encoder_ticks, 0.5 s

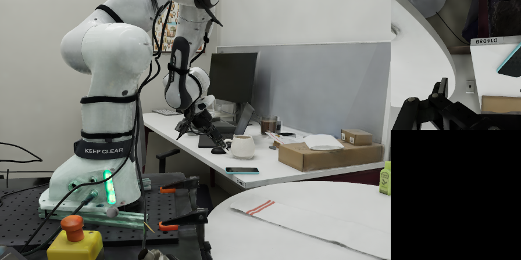R joints 41 43 25 -111 -85 131 121, 353 523 139, 59 -4 -81, -9 99 -12, 88. Camera 118 -830 486, 9 98 -20, 100 -10 0
2513,2539,2329,785,1084,3544,3428,88

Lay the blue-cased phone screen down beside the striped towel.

2621,2692,2283,958,996,3481,3553,88
